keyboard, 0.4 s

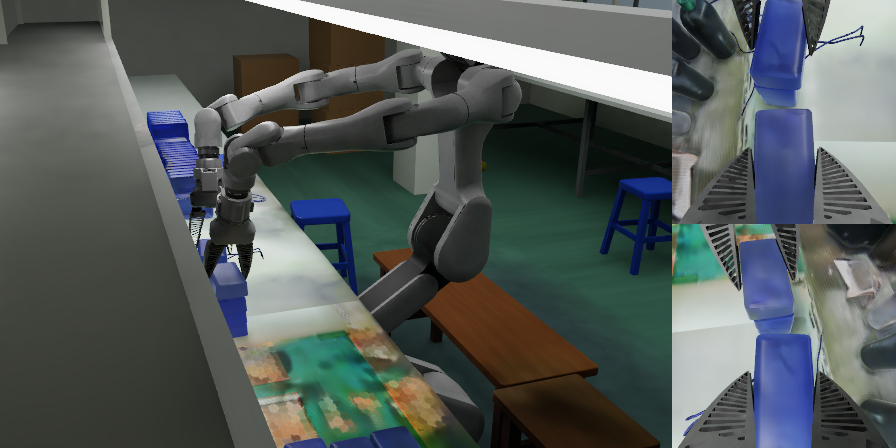R -324 723 1781, 4 92 -38, -99 -3 -17, 82. L -265 723 1624, -18 95 25, 94 10 33, 81. Camera 854, 0 34 94, 100 0 0

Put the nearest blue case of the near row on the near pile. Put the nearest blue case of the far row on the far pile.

R> a5 f2 s2 x10 L> a4 f2 x7
